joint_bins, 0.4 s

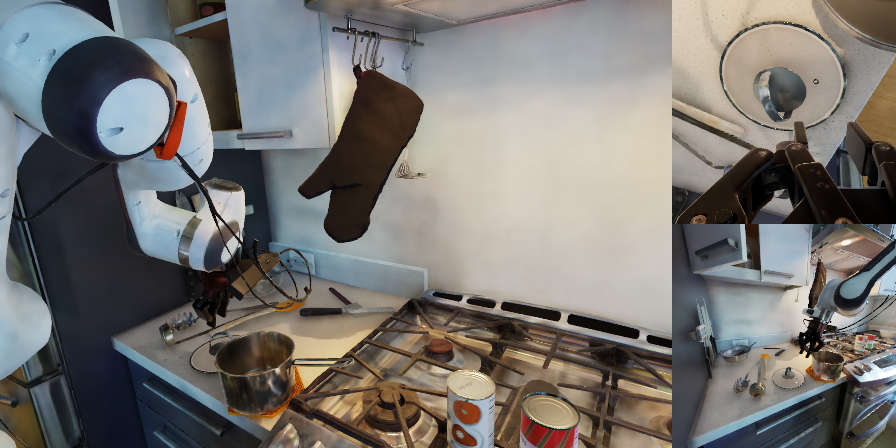R joints -67 30 80 -143 -20 157 -78, 469 210 144, 6 38 -92, -96 -23 -16, 35. Camera -8 -553 568, 75 61 -26, 61 -79 -8

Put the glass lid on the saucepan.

206 134 77 167 99 98 133 102
